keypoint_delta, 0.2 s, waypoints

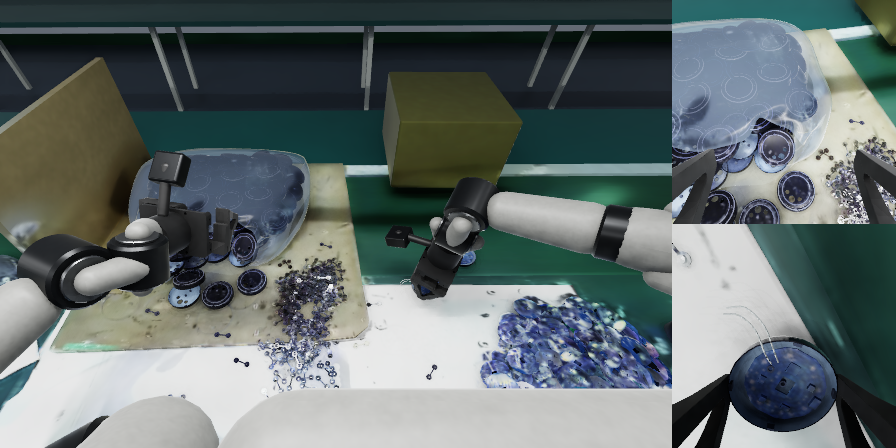R 187 574 385, -9 100 4, 51 1 86, 65. L -213 385 391, 18 50 85, 98 0 -20, 89. Base. Camera 622, 0 72 69, 100 0 0

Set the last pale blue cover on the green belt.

R506501530508500511494500489 L500500500500500500500500500 B500500500
